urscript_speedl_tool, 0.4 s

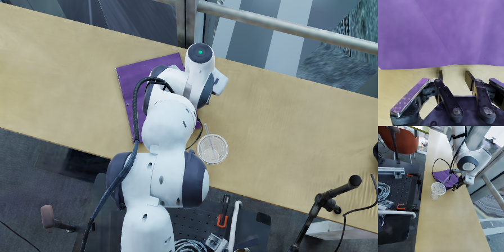R 39 1412 514, 1 100 1, -26 -1 97, 48. Camera 1422, 0 96 27, 100 0 0

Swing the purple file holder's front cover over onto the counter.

speedl(in_tool([0.037, -0.018, -0.012, 0.03, 0.03, 0.00]), a=5)
rq_move(114)
